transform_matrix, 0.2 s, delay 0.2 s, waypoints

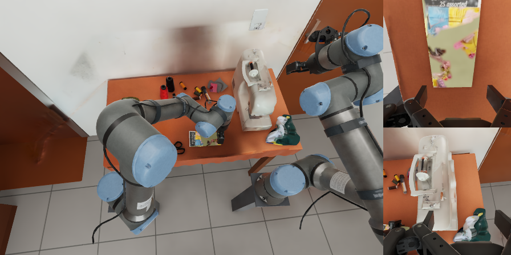R 377 -403 428, 48 1 -88, 1 -100 -1, 88. L 290 -121 49, 0 0 -100, 100 -4 0, 88. Camera -166 40 1037, 45 -2 -89, -4 -100 0
right matrix: 0.878 0.007 0.478 0.377 0.003 -1.000 0.010 -0.403 0.478 -0.007 -0.878 0.428; gripper: 0.088
left matrix: 0.041 0.999 0.003 0.290 0.999 -0.041 -0.001 -0.121 -0.001 0.003 -1.000 0.049; gripper: 0.088

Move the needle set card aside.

left matrix: 0.042 0.999 0.002 0.290 0.999 -0.042 0.000 -0.121 0.000 0.002 -1.000 0.045; gripper: 0.087
